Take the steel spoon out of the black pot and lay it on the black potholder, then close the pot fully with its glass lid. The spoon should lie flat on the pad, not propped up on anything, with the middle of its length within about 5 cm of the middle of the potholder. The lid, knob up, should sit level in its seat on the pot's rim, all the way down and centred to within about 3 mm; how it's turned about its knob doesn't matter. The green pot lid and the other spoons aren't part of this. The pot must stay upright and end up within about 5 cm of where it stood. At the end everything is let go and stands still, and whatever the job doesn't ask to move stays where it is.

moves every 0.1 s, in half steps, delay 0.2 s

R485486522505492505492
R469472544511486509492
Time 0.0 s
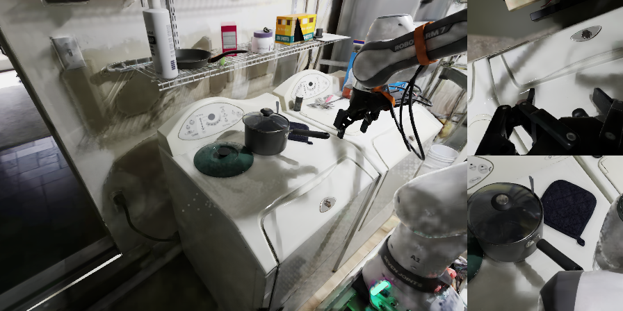C536 R598603414503600506405505469088e619502298

R457460564516480512494
R449452579516476516493
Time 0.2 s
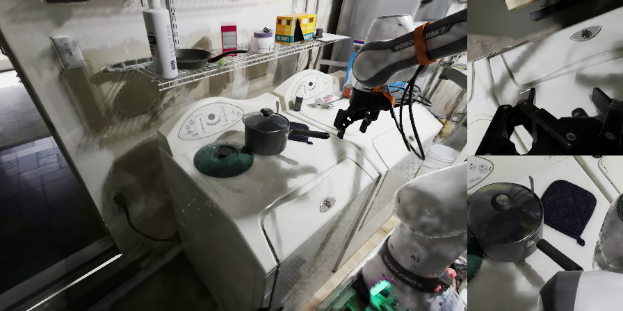C536 R597602416503600508406505467079e619502298

R446452585516474516493
R447456589514476516493
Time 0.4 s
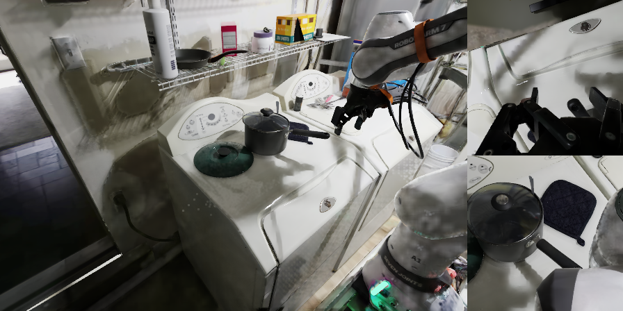C536 R593599420499599513407504463080e620501299

R445466593516474516493
R443472596516474516493
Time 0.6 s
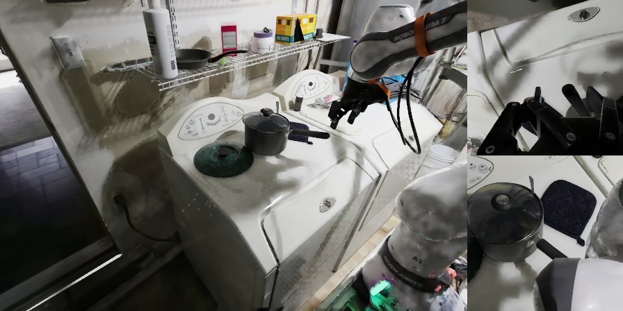C536 R589596425494598517409502458072e621501301

R445478595516474514494
R445484595516474514494
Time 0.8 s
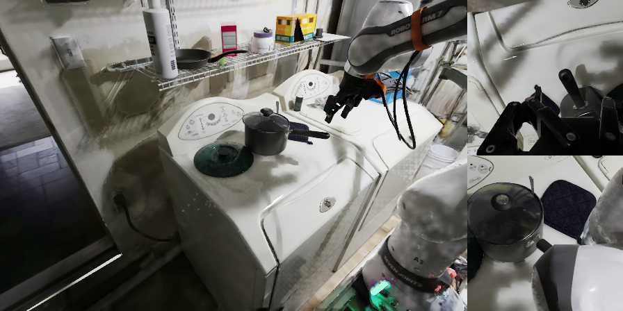C536 R585593431489597521412500452065e621500305

R444488600516474514494
R446490599516474514495
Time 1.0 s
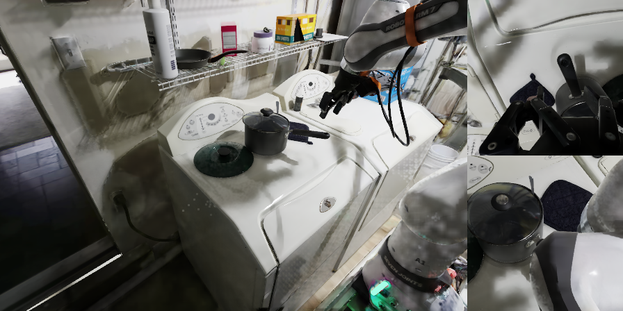C536 R581592436484596524415499447064e621499309

R446492601518474514494
R444494604518474514494
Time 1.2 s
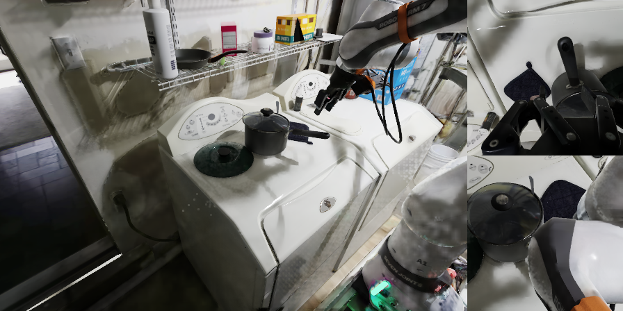C536 R577591442479594526418497442059e621498314

R446494601518476512494
R444496604518476512493
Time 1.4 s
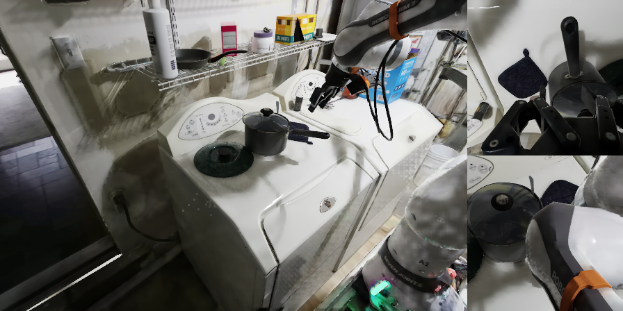C536 R573591448473592528422496437053e619498320

R444494606519476510493
R448494601519478510495
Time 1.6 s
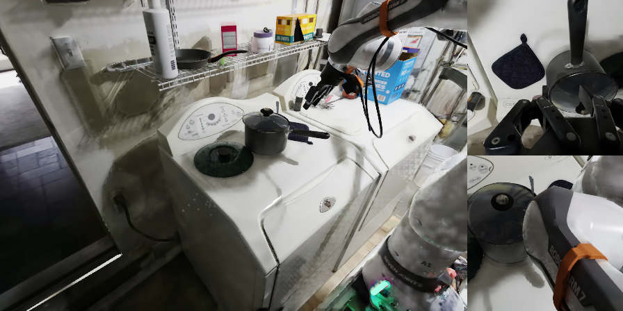C536 R568591453468590530426496433051e617497325

R464496583515484506500
R471496574515486504494
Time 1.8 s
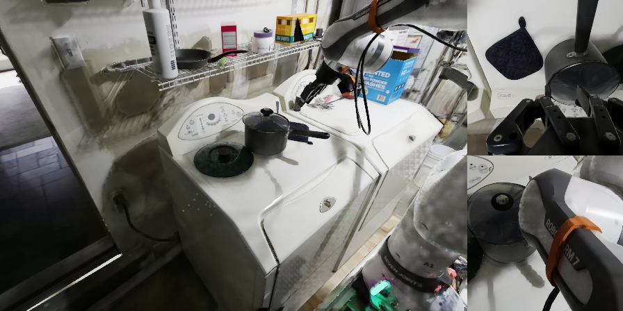C536 R564591459463587531430495429045e615497330

R474494566512486503494
R475492561513488504494
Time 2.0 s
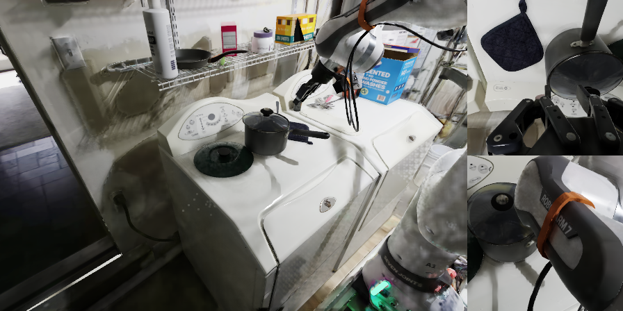C536 R562591463460586532432496427046e612497334

R479492555512488503500
R482494549510490503500
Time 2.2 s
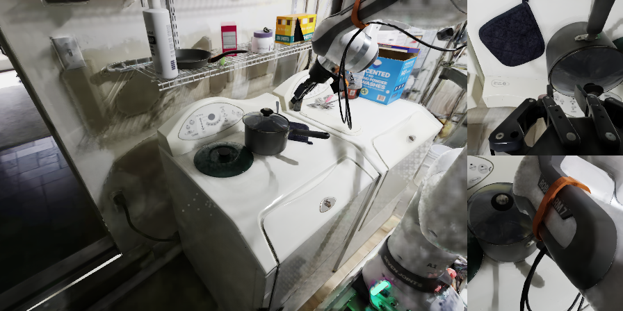C536 R560591467458585533434497425039e609497337

R485494542508492501500
R487494538508492501500
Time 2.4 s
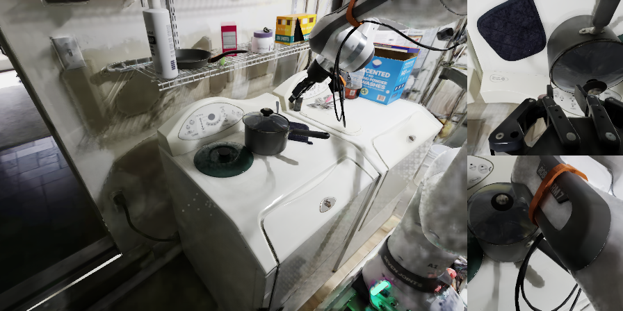C536 R558591469456583534436497423040e607498339

R486492536508492501500
R486492534506492503500
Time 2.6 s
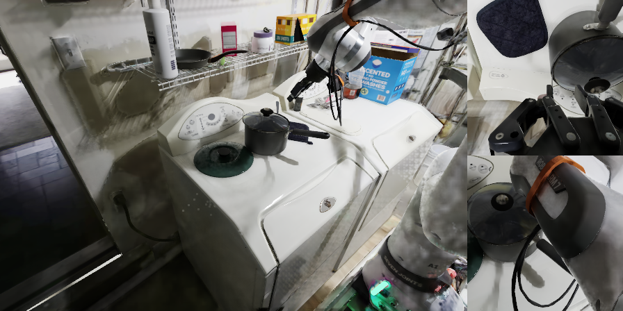C536 R557591471456583534437498423040e605498340

R488492532506492503500
R491494525504494501500
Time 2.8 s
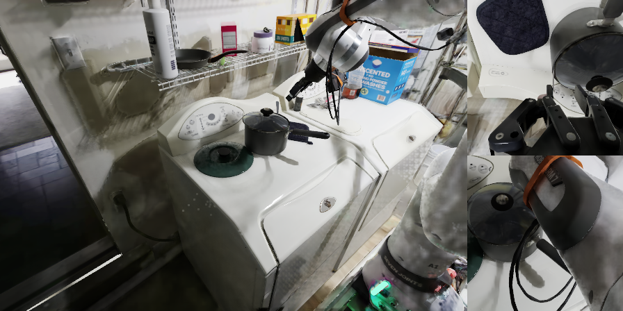C536 R556591472455582535438499422040e604498341

R492494519502494500500
R494494515
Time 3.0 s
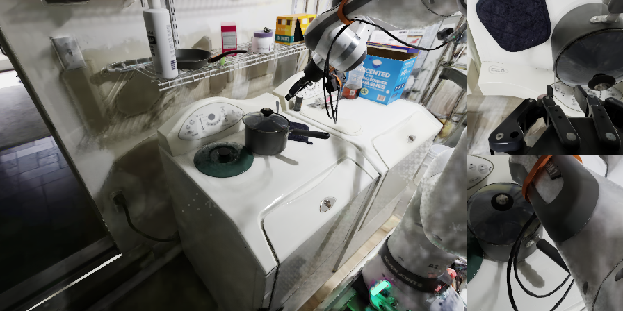C536 R556591474454581536438499421040e603498342

R496492513
R495492511
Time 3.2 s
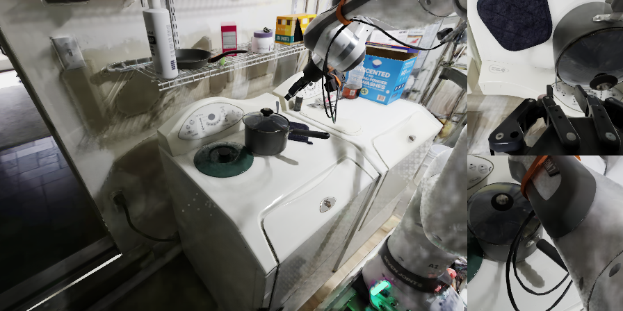C536 R556591474454582536438500421040e602498342

R497492510
R497494508
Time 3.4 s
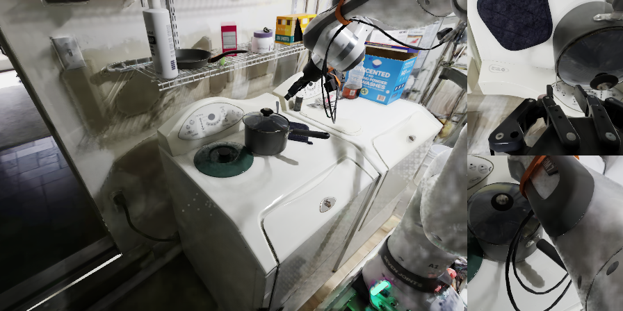C536 R556591475454582535439500421040e602498343

R497498506
R499500504
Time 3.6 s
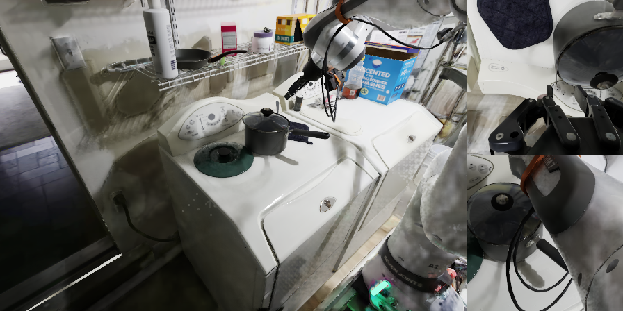C536 R555590475453581535440500420040e602498343

hold
hold
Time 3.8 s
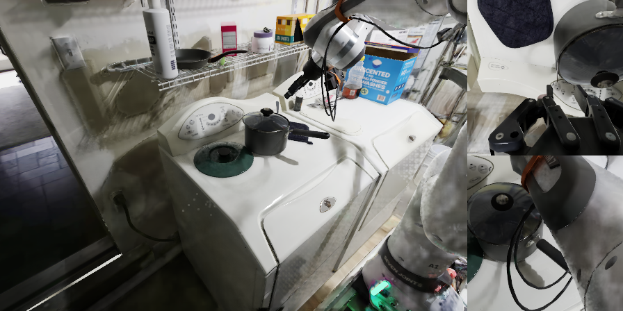C536 R555590476453581535440500420040e601499343

hold
hold
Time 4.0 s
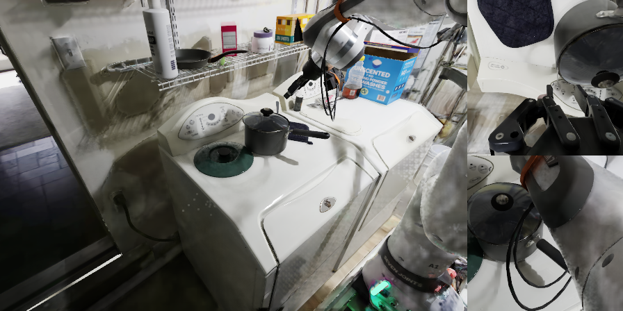C536 R555590476453581535440500420040e601499344

hold
R487522510500498502500
R474540519500494502500
R474542521
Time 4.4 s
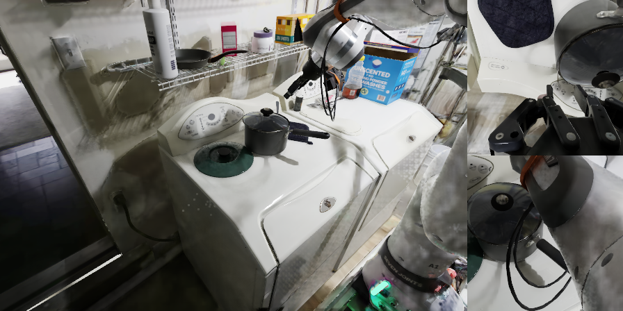C536 R555590476453581535440500420040e600499344

R475548525500496496492
R477544527501496496492
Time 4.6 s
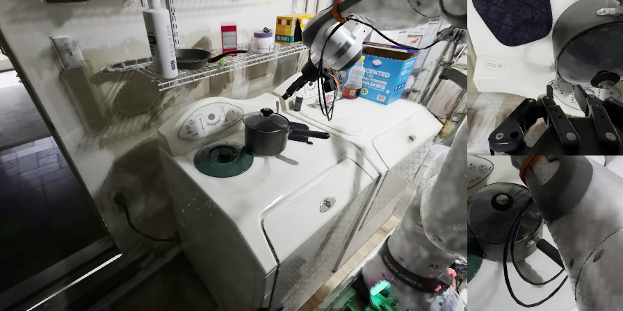C536 R553593477451580534442499419040e598499346

R477540525502496498494
R482532520
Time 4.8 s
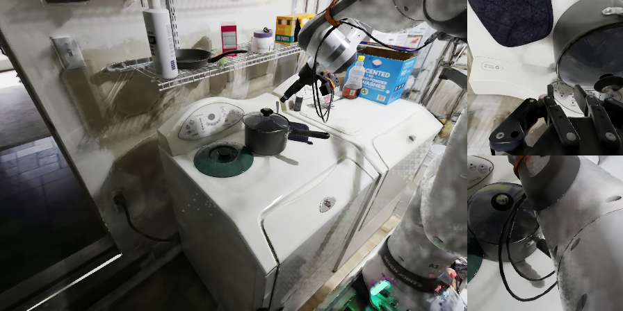C536 R551596478451581533443499418032e595501348

R486526516
R490522513
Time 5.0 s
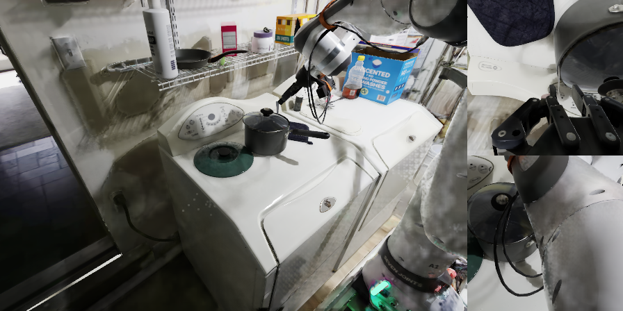C536 R549599480451581533443500418032e592502350

R492518513
R493518511
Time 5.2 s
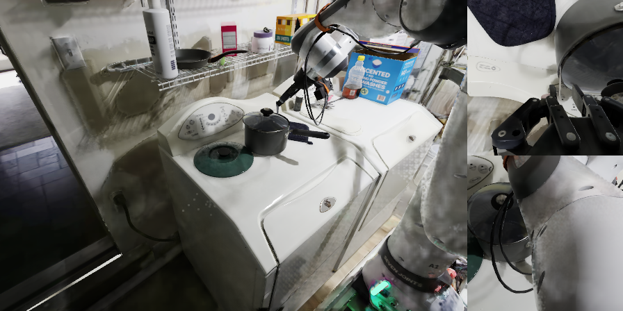C536 R548601480451581533444500417032e590502352

R493518511
R497514508
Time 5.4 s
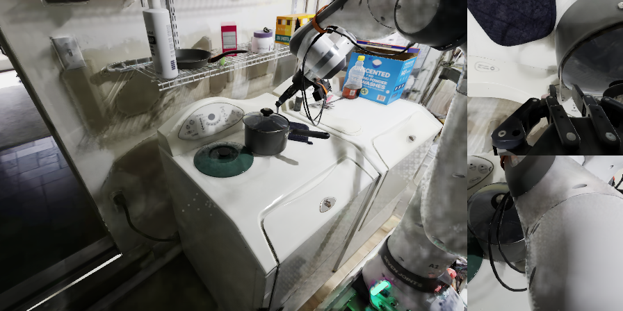C536 R547602481451581533444500417032e589503352

R499512508500502498492
R501510508500502498492
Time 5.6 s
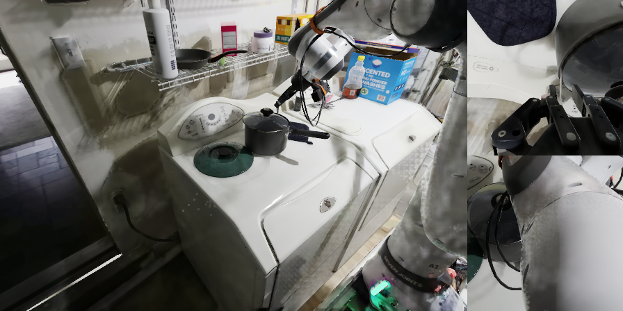C536 R546603481451581533444500417032e588503353

R501508508500502500490
R501508506
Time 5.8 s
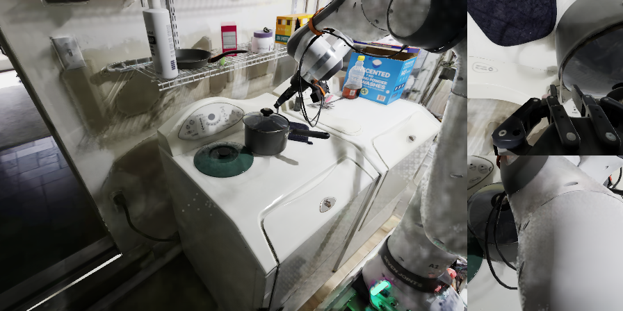C536 R546603481451581533444500417023e588504353

R503506506500502500493
R505504505
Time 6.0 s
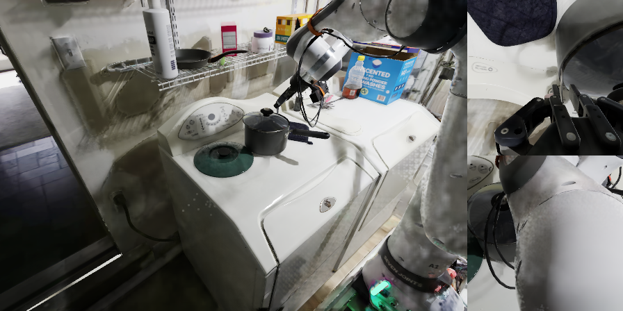C536 R546604482451581533444500417020e587504354

R505504505
R504502503
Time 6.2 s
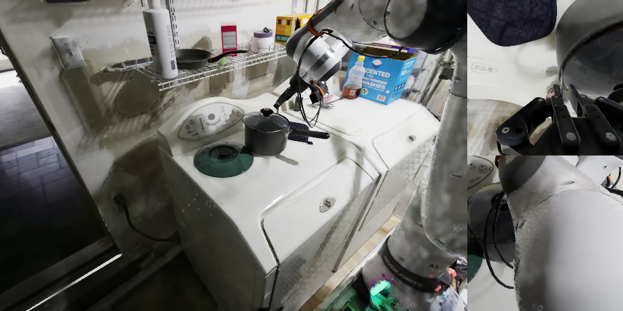C536 R546604482451581533444500417015e587504354

R504502503
R504502501
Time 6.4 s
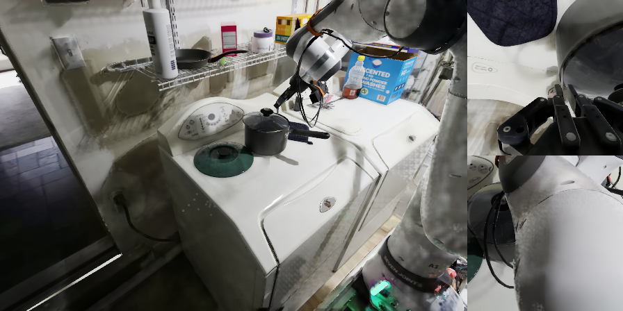C536 R546604482451581533444500417015e587504354

hold
hold
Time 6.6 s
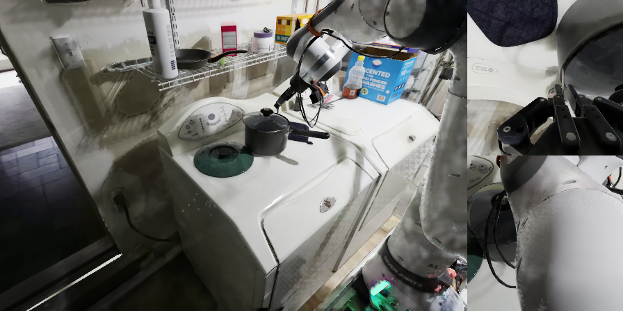C536 R546604482451581533444500417015e587504354

hold
hold
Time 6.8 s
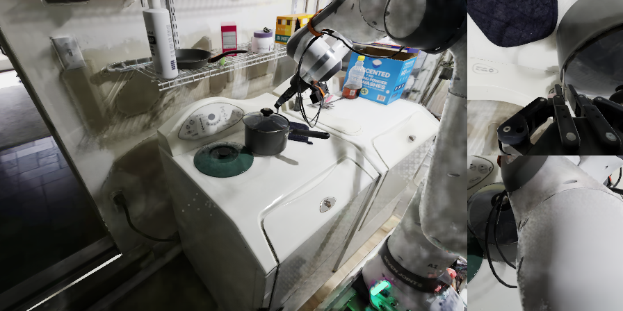C536 R546604482451581533444499417015e587504354

R500500502500500498484
R502500502500500498484
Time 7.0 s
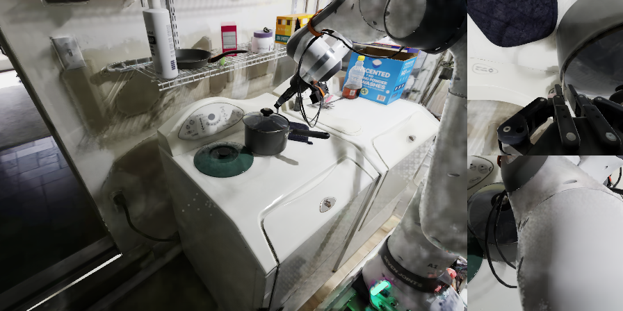C536 R546604482451581533444499417015e587504354

R502500502500500498487
hold
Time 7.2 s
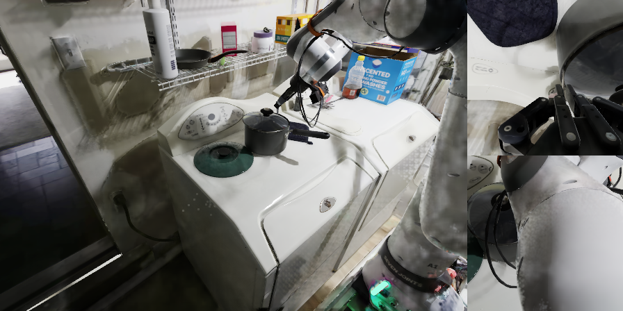C536 R546604482451581533444499417004e587504354

hold
hold
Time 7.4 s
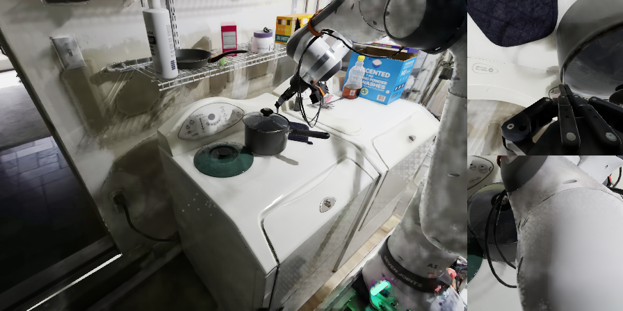C536 R546604482451581533444500417004e587504354

hold
hold
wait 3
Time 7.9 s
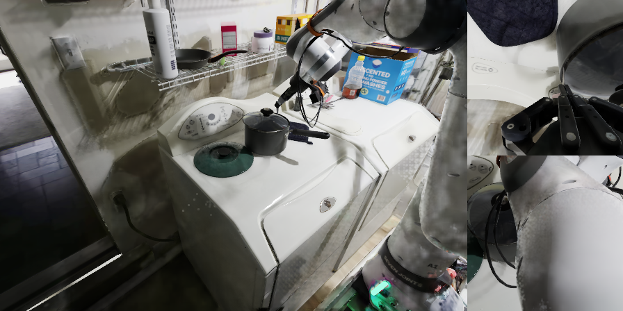C536 R546604482451581533444500417004e587504354

hold
hold
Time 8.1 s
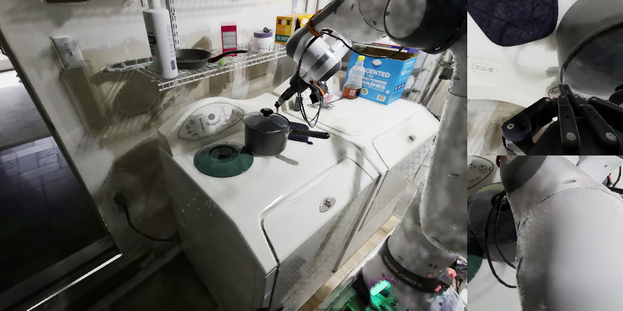C536 R546604482451581533444500417004e587504354

hold
R497470504
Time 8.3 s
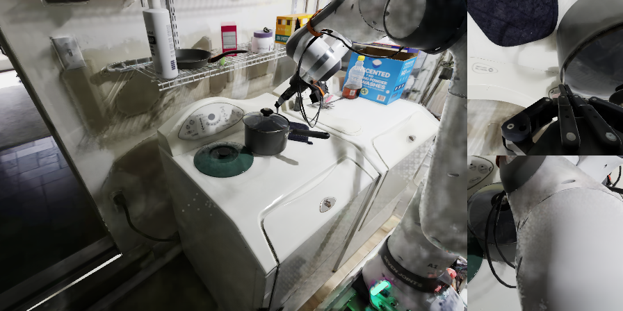C536 R546604482452581533444500417004e587504354

R491438509
R483408512
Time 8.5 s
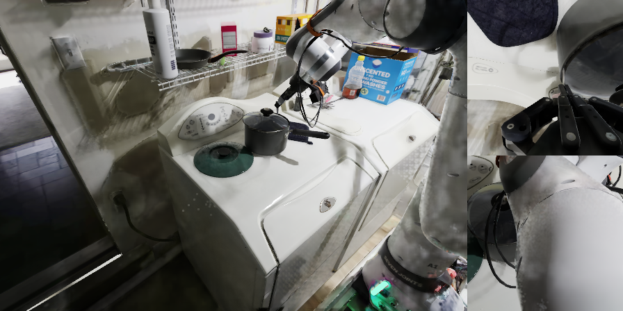C536 R546604482452582533444500417004e587504354

R477386511
R477378507501498506496
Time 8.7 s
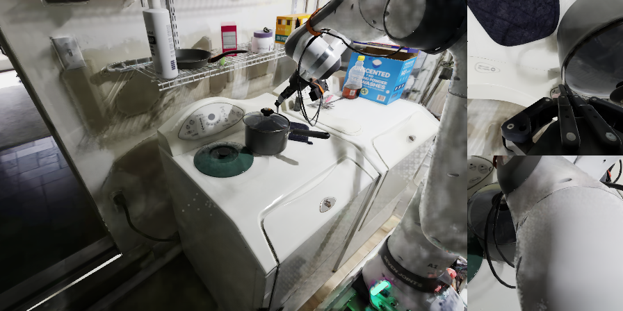C536 R546600484454582533443501418004e588504354

R480378504499498508496
R487386510499498508496
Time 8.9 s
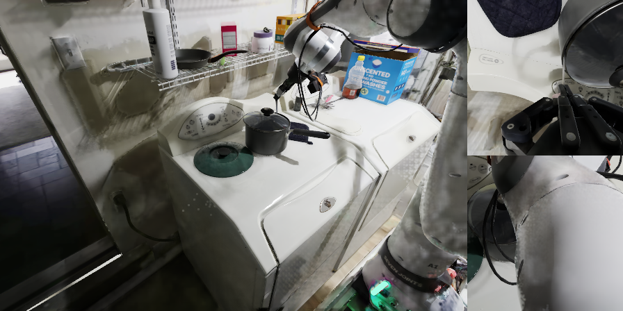C536 R544593486455582534443502418004e589503353

R492392515499498506496
R508406529487510512496
